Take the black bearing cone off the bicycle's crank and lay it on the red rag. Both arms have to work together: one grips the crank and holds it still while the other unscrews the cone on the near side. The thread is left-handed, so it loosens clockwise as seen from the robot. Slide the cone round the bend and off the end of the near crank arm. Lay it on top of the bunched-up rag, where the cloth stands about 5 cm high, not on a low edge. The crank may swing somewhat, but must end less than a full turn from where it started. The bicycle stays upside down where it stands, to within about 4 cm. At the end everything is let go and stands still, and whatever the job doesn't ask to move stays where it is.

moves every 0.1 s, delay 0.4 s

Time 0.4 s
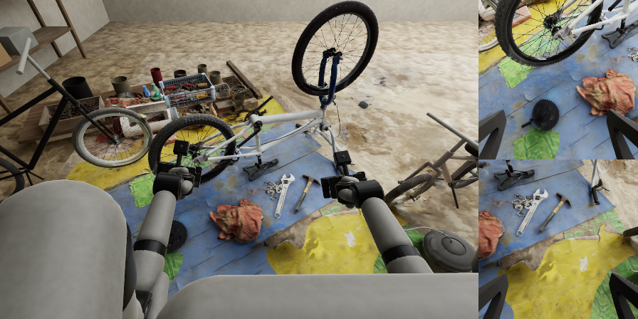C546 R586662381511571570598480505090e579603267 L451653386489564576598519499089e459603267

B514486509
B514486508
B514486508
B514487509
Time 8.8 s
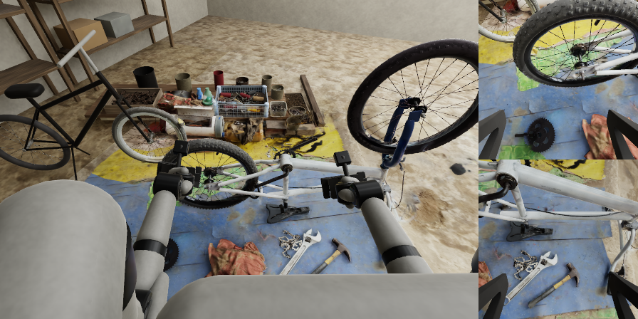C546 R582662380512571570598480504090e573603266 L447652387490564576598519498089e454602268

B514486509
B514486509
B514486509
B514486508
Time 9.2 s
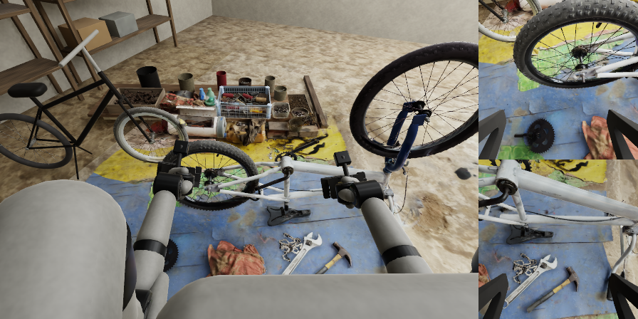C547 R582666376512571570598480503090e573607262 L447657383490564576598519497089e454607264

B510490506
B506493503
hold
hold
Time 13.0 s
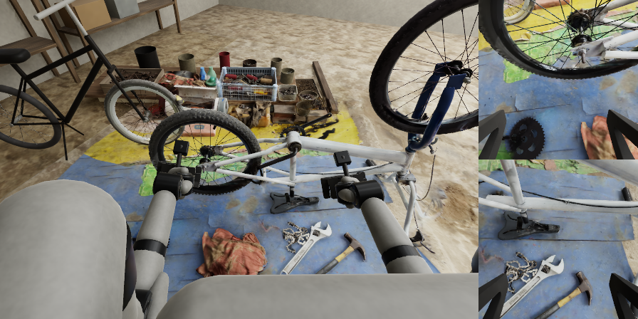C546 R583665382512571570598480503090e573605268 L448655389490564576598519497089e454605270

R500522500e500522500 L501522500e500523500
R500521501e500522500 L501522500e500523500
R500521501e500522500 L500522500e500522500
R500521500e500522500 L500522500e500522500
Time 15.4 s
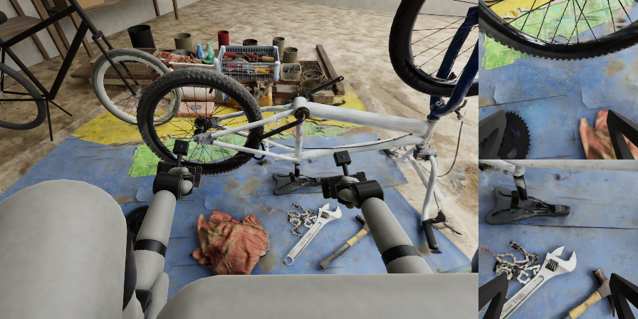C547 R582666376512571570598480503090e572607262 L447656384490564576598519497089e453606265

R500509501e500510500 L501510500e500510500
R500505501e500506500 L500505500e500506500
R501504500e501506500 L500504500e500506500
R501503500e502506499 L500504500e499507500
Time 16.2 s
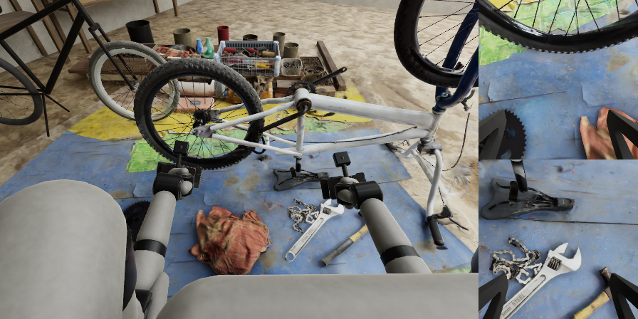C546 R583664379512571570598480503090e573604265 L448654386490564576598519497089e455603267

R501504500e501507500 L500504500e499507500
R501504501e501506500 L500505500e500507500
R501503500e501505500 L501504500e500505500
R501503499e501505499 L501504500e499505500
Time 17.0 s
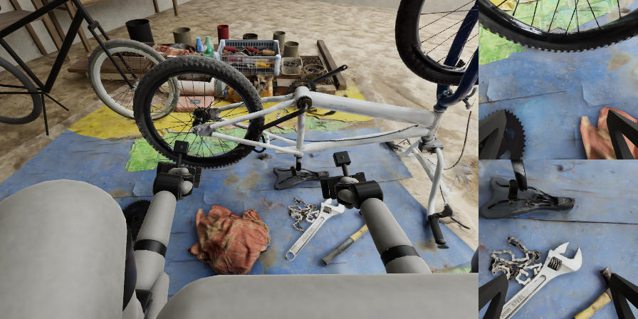C546 R583663380511571570598480504090e575603266 L448654386489564576598519498089e456603267

Re501502500 Le500502500
Re501502500 Le500502500
Re501502500 Le500502500
hold
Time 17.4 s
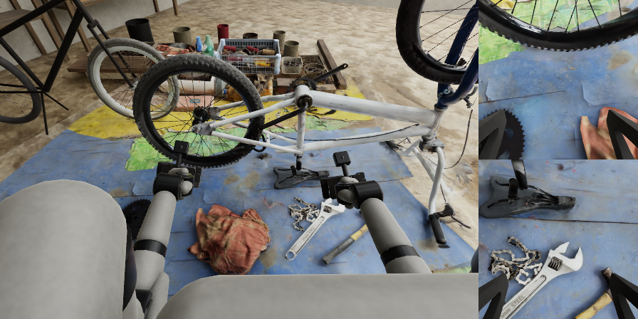C546 R583663380511570570598480504090e575603266 L448653386489564576598519498089e456603267

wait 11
R500508500e500508500 L500508500e500508500
R500515500e500515500 L500515500e500515500
R500521500e500520500 L500521500e500520500
R500523500e500522500 L500522500e500522500
R500523500e500522500 L500522500e500522500
R500523500e500522500 L500522500e500522500
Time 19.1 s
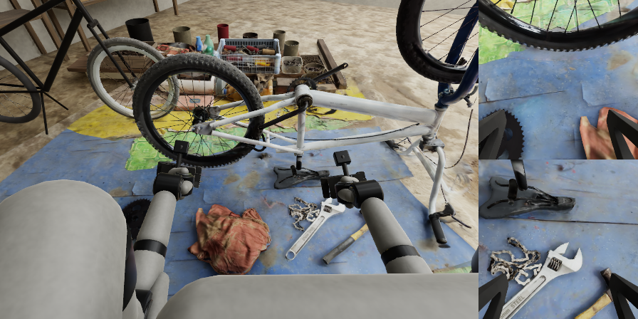C546 R583663381511570570598480504090e575604266 L448654386489564576598519498089e456603267

R500523500e500522500 L500522500e500522500
R500523500e500522500 L500522500e500522500
R500523500e500522500 L500522500e500522500
R500523499e500522500 L500522500e500522500
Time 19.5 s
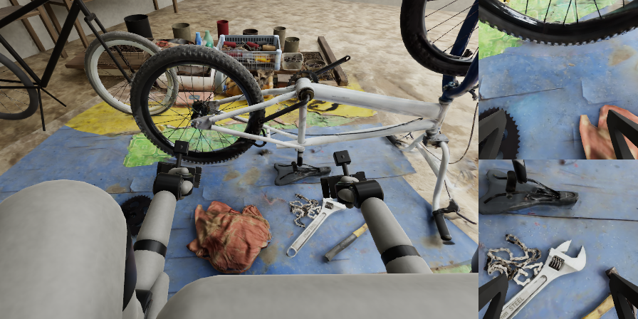C546 R588668380512570570598480504090e579609266 L453659387489564576598519497089e460608268

R500522499e500522500 L500522501e500522500
R499522500e500522500 L500522501e500522500
R500521501e500522500 L500521501e500522500
R500521501e500522500 L499521501e500522500
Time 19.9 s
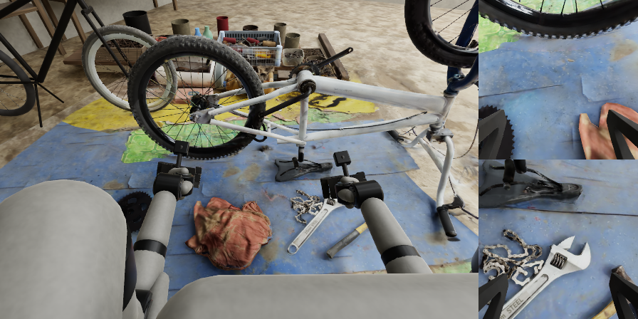C546 R582664377512571570598480503090e573605263 L447655384490564576598519497089e454604265

R499515500e500516500 L499515501e500516500
R499509500e500510500 L499509500e500510500
R500505501e500506500 L499504501e499506500
R500504501e500505500 L500503501e499505500
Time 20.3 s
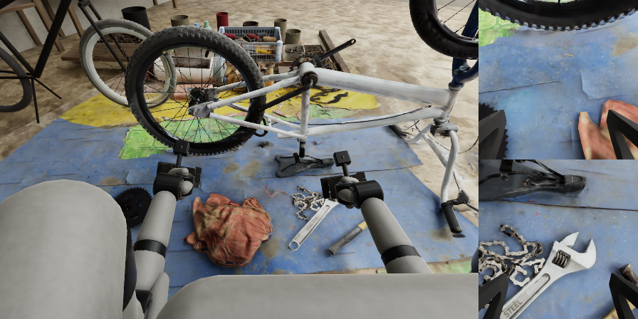C546 R586665380512571570598480503090e577605266 L451656387490564576598519497089e458604268

R500503501e500506500 L500504501e499506500
R499502501e501507499 L500503502e499507500
R499503501e500507500 L500504501e499506500
R500503501e500505500 L500503501e500505500
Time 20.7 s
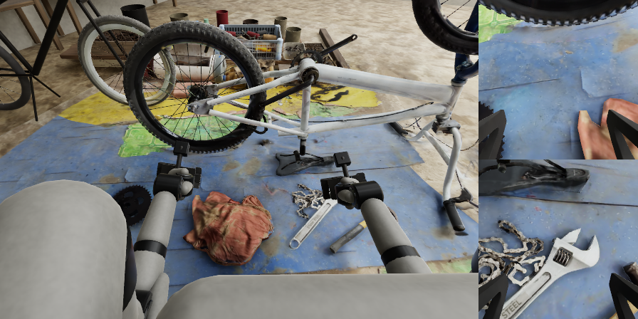C545 R585662381512571569598480504090e576602267 L450653387489565576598519498089e457601268

R500502501e500505500 L500503501e500505500
R500503501e501506500 L499502501e499506500
R499503502e501507500 L499503501e499507500
R499504501e500507500 L499504501e499506501
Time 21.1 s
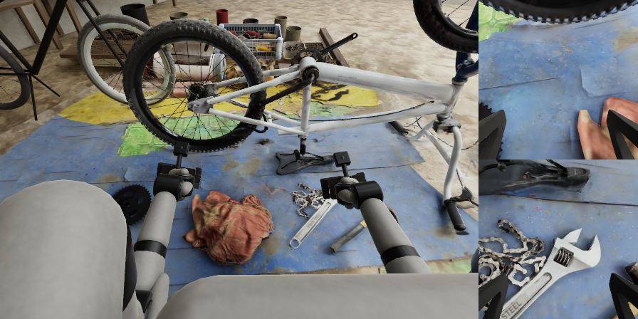C545 R585662381512571570598480504090e576602267 L450652387490564576598519498089e457601269

R499503500e500505499 L499504501e499505501
R499502501e501505499 L499503501e499505501
R499502501e501506500 L499503501e499506500
R499503501e501507500 L499503501e499507500
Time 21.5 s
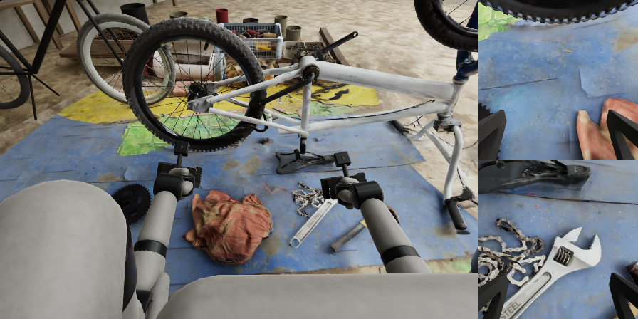C546 R589667383512571570598480503090e579607269 L454657390490564576598519497089e461607271

R499502501e500506500 L499502501e499505500
Re500503500 Le499503501
Re500502500 Le499502501
Re500502500 Le499502501
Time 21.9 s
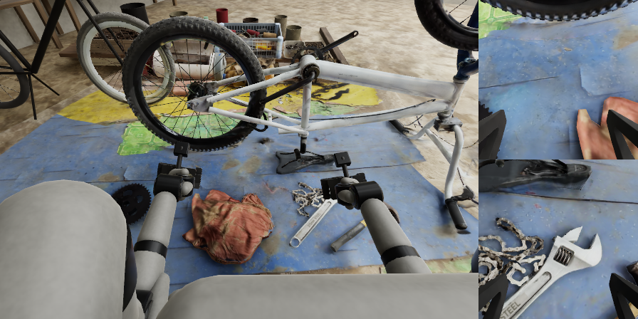C546 R589667383512571570598480503090e579607269 L454658389490564576598519497089e461607271

Re500502500 Le500502501
hold
hold
hold
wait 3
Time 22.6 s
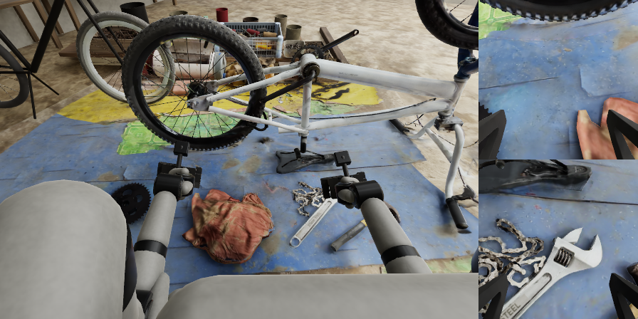C546 R589666383512570570598480503090e579607269 L453657390490564576598519497089e461607271

R500502500
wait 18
R496493504503500502476 L509496503501498493461
R493483507505501504476 L518491506502497485461
R491476510507501506488 L525487507503497480476
R490476511507501506500 L526489506502497480500
R491480509507501506500 L524491505502496481500
R490480508507501506500 L525490506502496481500
R491479509507501506500 L525489506502496481500
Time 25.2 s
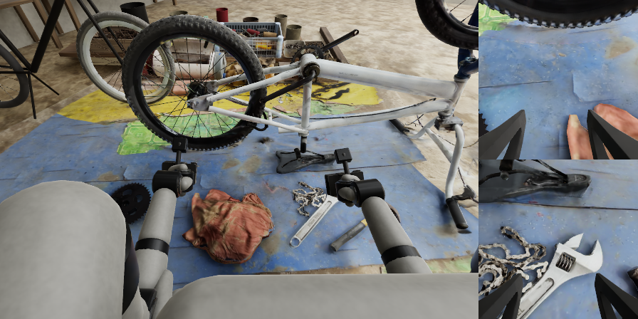C546 R587662385510568573599483502064e579607268 L457654391495564577600507500051e463607271

R491477510507501506500e487505499 L525488506503497481500
R491477510507501506500e486505499 L525488506503497480500
R489478509507501506500 L524489505502496480500
R489479508507501506500 L524488506502496481500
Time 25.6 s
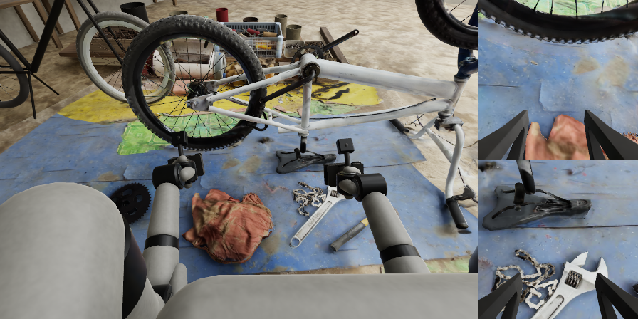C546 R584652389506561579600491499065e576608268 L466648394508560579597478507049e471608273

R491478509507501506500 L525488507502496481500
R491477510508501506500 L524488506502496481500
R491476510508501506500 L524489506502496481500
R491475510508501506500 L523489505502496481500
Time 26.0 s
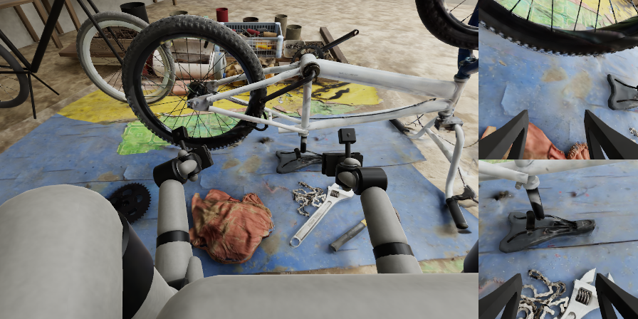C546 R581644392503555584600498497065e573609268 L474643396518554582589455509049e478608274

R492476510507501506500 L523489506502496481500
R493475510507501506500 L523489506502497481500
R493474510508502506500 L523490506502496481500
R492472511509502505500 L523490505501496481500
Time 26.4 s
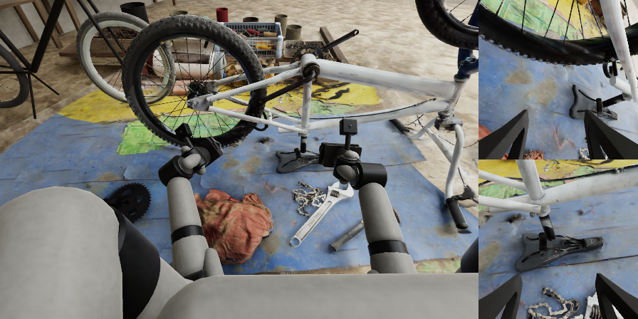C546 R577635396500547588600506496065e570609269 L483637399527545585574434511049e486607277

R491472511508501505500 L524490505501496480500
R492472511508501506500 L522489506502496481500
R493471511508502506500 L523490506502496481500
R493472511508502505500 L522490506502496480500
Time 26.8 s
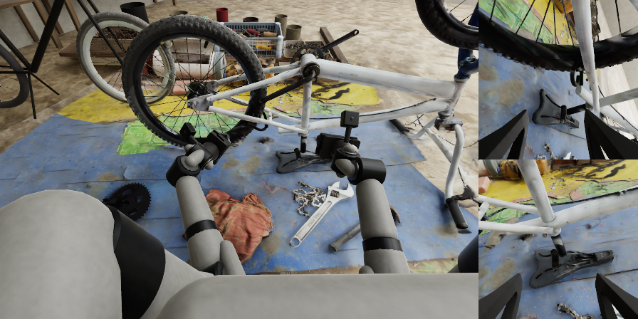C546 R574628399498539592599515496065e567610270 L491631402533534588554417512049e495605279

R494472511508502505500 L522489506502496480500e508498500
R493472511508502506500e484498509 L522488506502496481500e505500499
R493472511508502506500e483498509 L523491505501497483500
R493471510508502505500 L522492505500496482500
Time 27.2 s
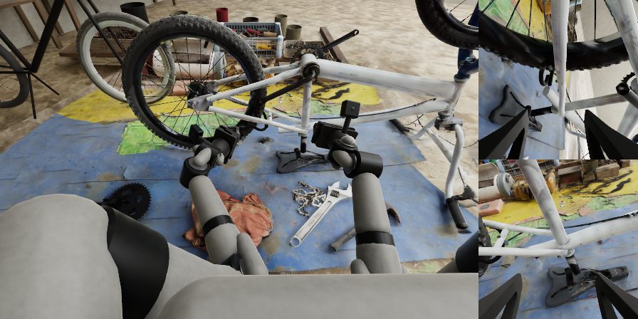C546 R570619403496530595597523497065e563609272 L500626404536522591530405511049e502602280

R493471510508501505500 L524487506502497480500
R492472510508501505500 L525485507503497480500e503500499
R492472511508501505500 L524487507502496481500e500503498
R492473511508501506500 L523492505501497483500
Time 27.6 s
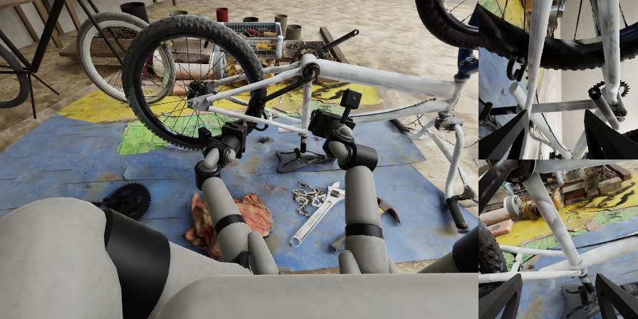C546 R567610407497521598595531496065e558608275 L507621407535510593504400509049e506600281

R491475510508501506500 L520493504500497482500
R491475510507501506500 L523488506502497480500
R490475510507500506500 L524484507503496480500e503498502
R493482507505500504500 L516490504501498488500e497503500
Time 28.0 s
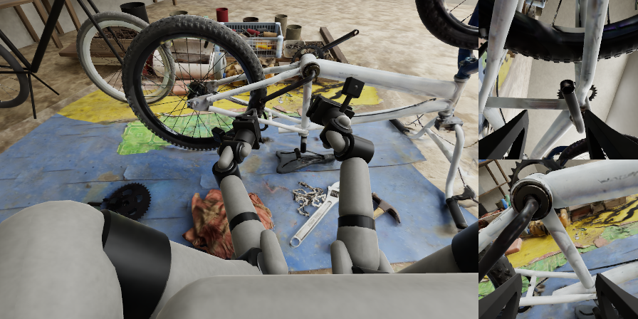C546 R565599410498511599593537498065e554606278 L516614410531496595476403504049e509598281

R496492503 L506501500
L498505500
L499504500
L500502500
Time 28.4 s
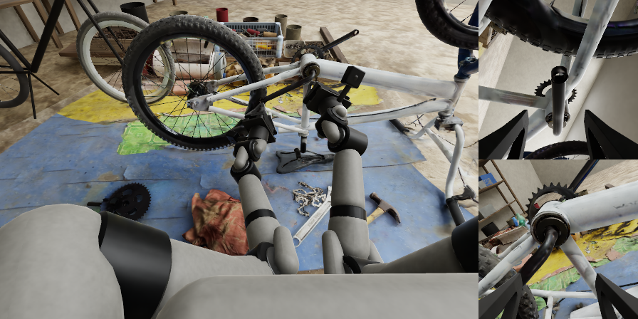C546 R563591414499502600590544500065e551604282 L525608412524487596452412500049e513596282

L500502500
L501502500
hold
hold
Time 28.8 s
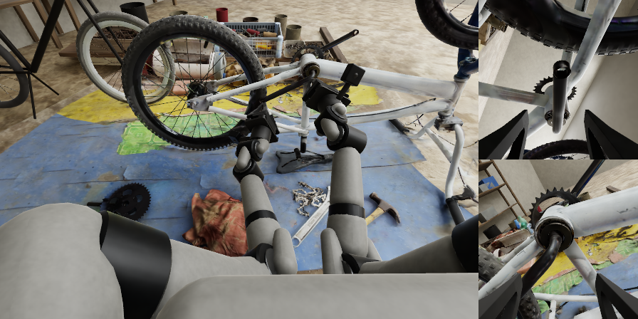C546 R562590414499501600590544501065e551604282 L525609412524487596451413500049e512596282

hold
R501499512 L501498509501500501500
R501498523501500501500 L502496519501500502500
R502495526 L503492523
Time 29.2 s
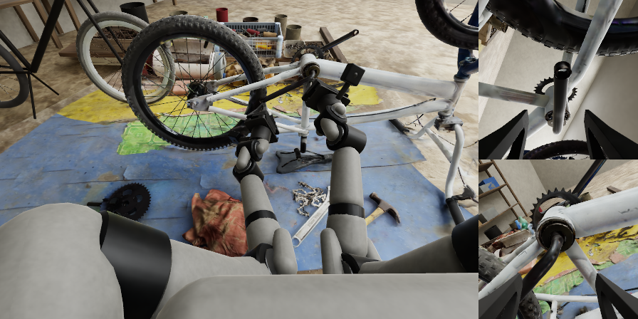C546 R562589414499501600589545501065e551603283 L525609412524487596451413500049e512596283

R501495523 L503490520502500502500e481494519
R500497519501500501500 L503494515e480498514
R501498510 L500499508
R501499508 L501500506
R501501509 L502500507
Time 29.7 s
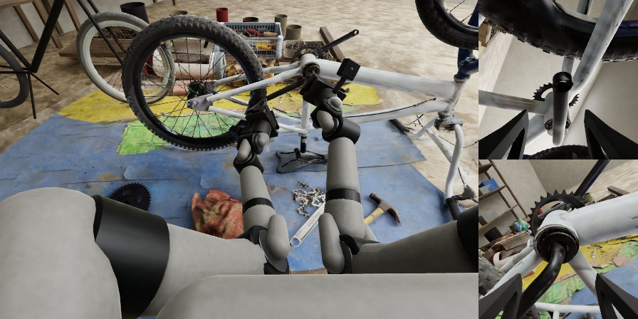C546 R561589422499501600589546501065e551599289 L526608419524487596452412500049e509593288

R502501509 L500499508e487498509
R502499508 L500497507e485499508
R501499508 L500499506
R501500507 L501500506
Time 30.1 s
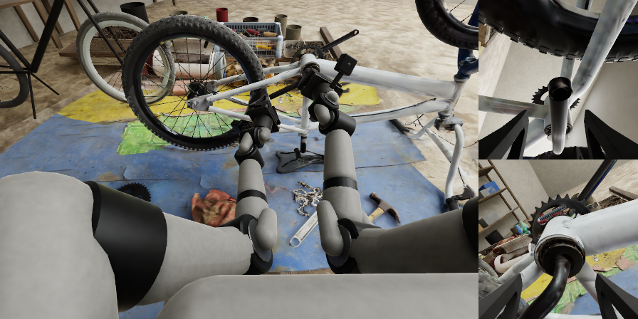C546 R561589427499500600588547501065e550595293 L528607422525488596454411500049e504591293

R501500507 L502498506
R502500505 L499498505
R502500502 L498500502
R502501500 L498501500e495503500
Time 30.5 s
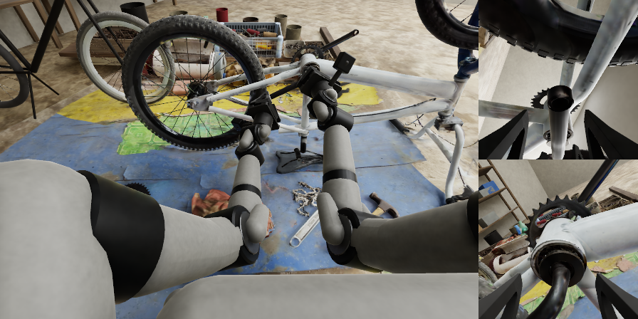C546 R561588430499500600588547501065e551592296 L528607425525488596454411500049e500589296

R502502500 L498502500
R502502500
R502502500
R501502500
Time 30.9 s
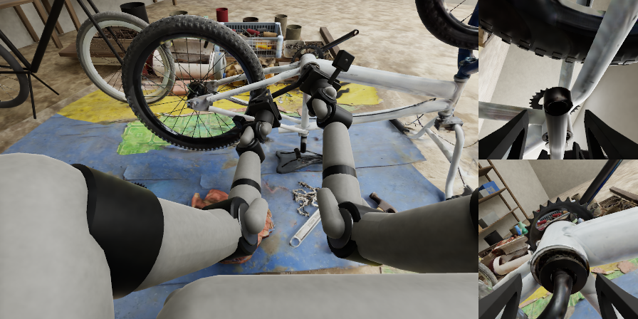C546 R561588432499500600588547501065e551591298 L529606426525487596454411500049e499587298

hold
hold
hold
R501502503 L501501500500500500461
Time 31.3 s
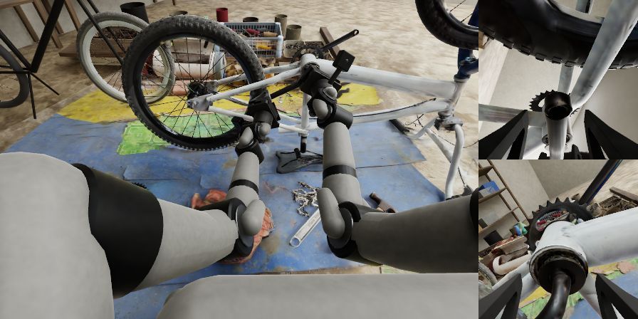C546 R561588432499500600588547501065e551591298 L528606426524487596454411500049e498588298

R501502506499499500500 L501501500500500500461
R501501506 L501501500500500500475
R500499505 L501501500500500500495
R500501503 L501501500500500500495
L501501500500500500495
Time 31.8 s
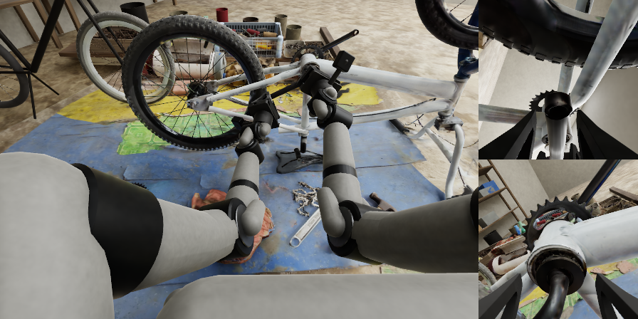C546 R562589433499500600588547501065e551590298 L528606426524487596454411500026e498588298

L500501500500500500504
hold
hold
hold
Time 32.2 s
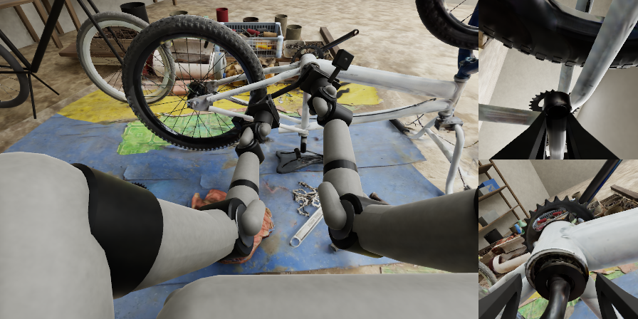C546 R561589434498501600588547502065e552588300 L528606426524487596454411500016e498588298

R501501500500500499472
R501501500500500499472
R500501500500500500485
R501502500499500500492
R501502500499500500492
R501501500500501500492
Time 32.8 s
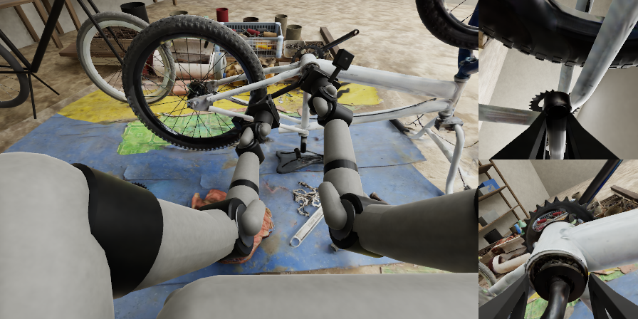C546 R562588435498501600588547502049e552588300 L528606426524487596454411500016e498588298

R501501499500501507490
R501502499499501515490
R501503499499500529494
R500502499499500539495
R499502499499500543495
R498501499499500543495
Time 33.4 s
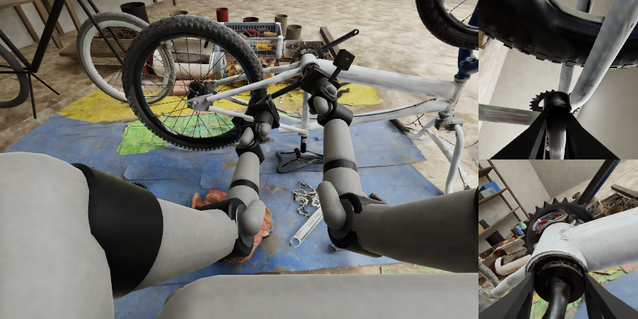C546 R562588435498500600585552501043e550588300 L528606426524487596454411500016e498588298

R497500500499501544505
R497500500498500544500e492487506 L499502500
R496499500498499533500e499494504
R496499500499499521500
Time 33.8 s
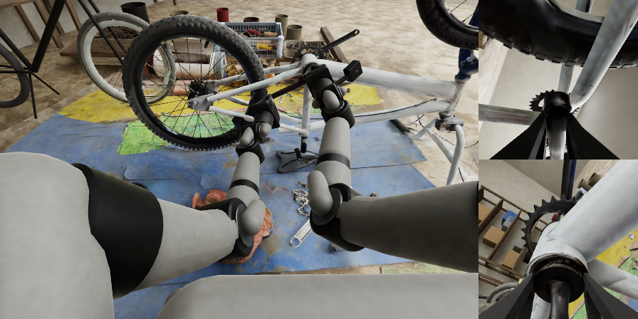C546 R562589434497500600547588501043e544584302 L528606426524487596454411500016e498588298

R497499500500499510500
R497499501500499503500
R497499501
R496499500
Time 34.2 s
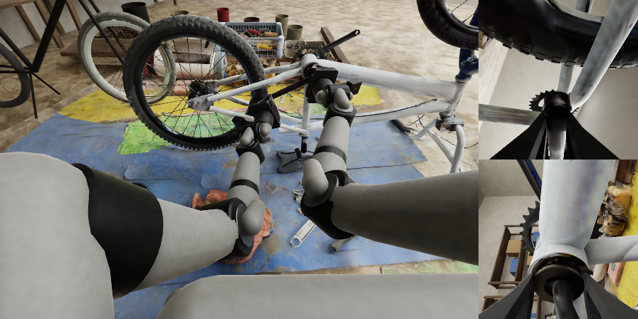C546 R563589434499500600492600499043e540579304 L528606426525487596454411500016e498588298

R496499500
R497500500
R498500500
R498501500
R498501500499499499524
R499501500499500498524
R501501500500501485515
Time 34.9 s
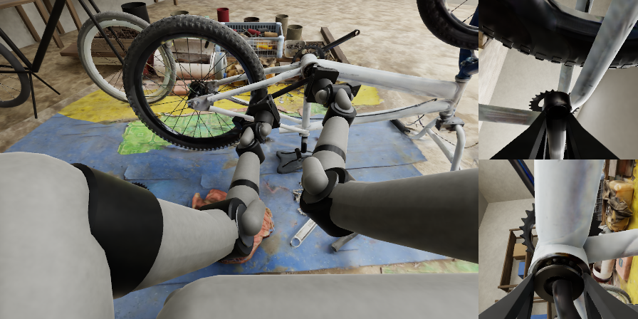C546 R563589434499500600489599500043e540578304 L528606426525487596454411500016e498588298

R501501500501500474500
R503504499501500465500e520523491
R508508498501502459500e526525490
R508508498501501456500
